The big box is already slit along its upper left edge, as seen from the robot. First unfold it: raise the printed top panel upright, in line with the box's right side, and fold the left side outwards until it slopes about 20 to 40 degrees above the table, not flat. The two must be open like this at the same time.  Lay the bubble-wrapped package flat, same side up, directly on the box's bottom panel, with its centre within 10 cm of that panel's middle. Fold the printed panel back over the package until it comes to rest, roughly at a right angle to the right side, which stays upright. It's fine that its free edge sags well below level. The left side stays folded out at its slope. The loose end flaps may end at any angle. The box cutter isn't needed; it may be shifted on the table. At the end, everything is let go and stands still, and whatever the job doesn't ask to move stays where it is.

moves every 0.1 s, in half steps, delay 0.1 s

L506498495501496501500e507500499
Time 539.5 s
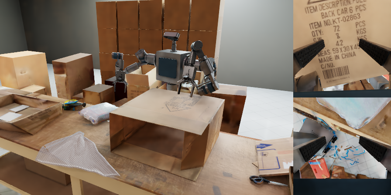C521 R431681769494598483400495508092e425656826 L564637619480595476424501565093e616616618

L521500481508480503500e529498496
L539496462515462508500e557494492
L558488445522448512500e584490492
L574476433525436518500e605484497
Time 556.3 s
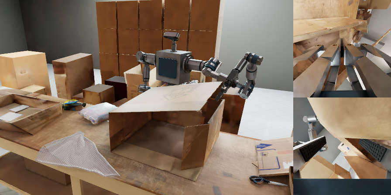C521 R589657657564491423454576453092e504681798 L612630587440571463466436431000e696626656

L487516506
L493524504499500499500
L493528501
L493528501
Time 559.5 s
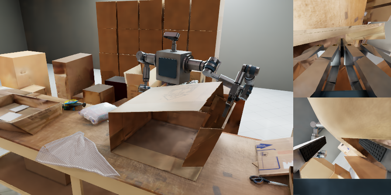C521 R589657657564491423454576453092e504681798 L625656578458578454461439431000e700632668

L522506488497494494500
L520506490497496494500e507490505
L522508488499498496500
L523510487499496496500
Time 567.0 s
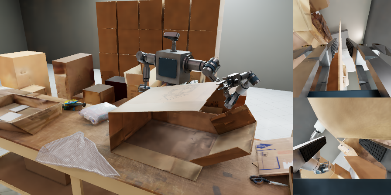C521 R589657657564491423454576453092e504681798 L614609591421508439480403513027e684664692

L494502503e492506494
L496502504e489508494
L496500504
L496500501
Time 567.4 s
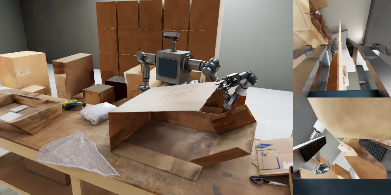C521 R589657657564491423454576453092e504681798 L613609592421508439480403513027e683665692

L496500501
L496500501
L497502503
L497502503
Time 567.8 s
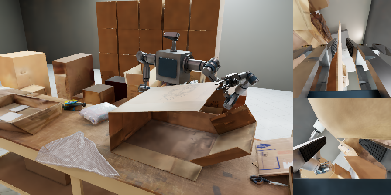C521 R589657657564491423454576453092e504681798 L612609592421508439480403513027e683665692

L496500501
L496500501
L497502503
L497502503
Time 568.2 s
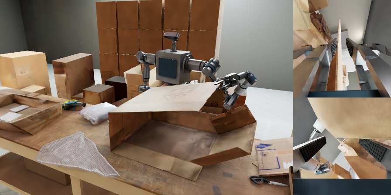C521 R589657657564491423454576453092e504681798 L611609593421508439480403513027e683665692

L496500501
hold
L499500501500500500494
L500502500500500500494e492504494
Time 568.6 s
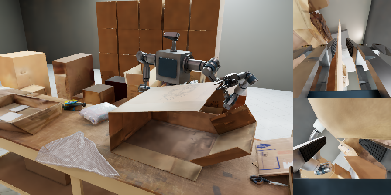C521 R589657657564491423454576453092e504681798 L610609593421508439480403513026e683665692

L500500500500500500488e493504493
L500500500500500500489
L500500500500500500491
L500500500500500500494
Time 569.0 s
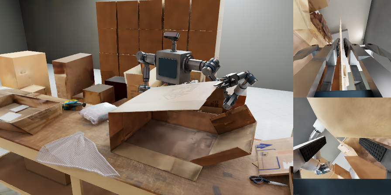C521 R589656657564491423454576453092e504681798 L610610593421508439480403513009e682666692

L500500500500500500495
hold
hold
hold
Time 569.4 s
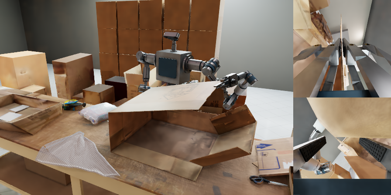C521 R589656657564491423454576453092e504682798 L610610593421509439480403512004e682666691

L500500500500500500504
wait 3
R494504508 L499488501499500499500
R485508516504500502500 L494476503499500496500
R483510520506500503500 L493474504497500494500
R482516519504500507500 L494474503497500494500
R485512519504500504500 L494474503497500494500
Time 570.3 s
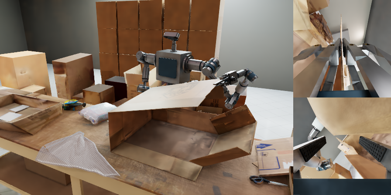C521 R587657661564493424454577455092e501683800 L609605593422510439477404514004e685662688

R483512520503500506500 L494476503
R482512519 L494476503497500494500
R484512518503500503500 L494476503497500494500
R485512519506500503500e502506523 L494474503497500494500
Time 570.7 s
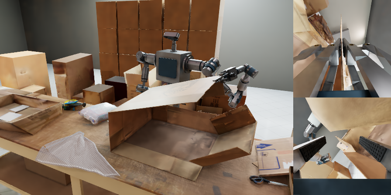C521 R583659666565497424452576456092e498684804 L608599594422512439473405515004e689657683

R483512520504500504500 L493474504
R482510519504500504500 L493476504497500494500
R482510519 L493476504497500494500
R483510520503500503500 L490476504497500494500
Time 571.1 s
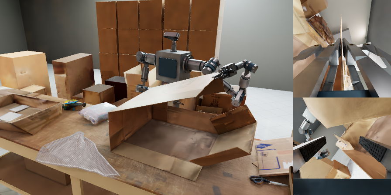C521 R579661670564500424450576458092e497685809 L606593595422514438470406517004e692652678

R482512522506498503500 L491474502
R482510519506498503500e479504513 L493476504496500496500
R484510518 L493478504497500494500
R482508519503500503500 L493476504497500494500
